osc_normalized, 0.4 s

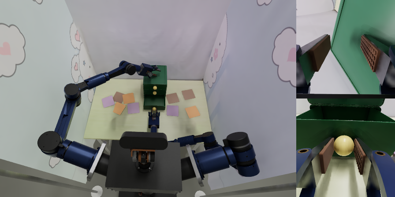R 469 -36 45, 95 0 -30, 0 -100 0, 30. L 684 -50 256, 38 -67 -64, -32 56 -77, 45. Camera -187 -29 1282, 52 3 -85, 4 -100 -1

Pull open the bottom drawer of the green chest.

[-0.105, -0.001, 0.001, 0.000, 0.000, 0.000, 0.44, 0.000, 0.000, 0.000, 0.000, 0.000, 0.000, -0.18]
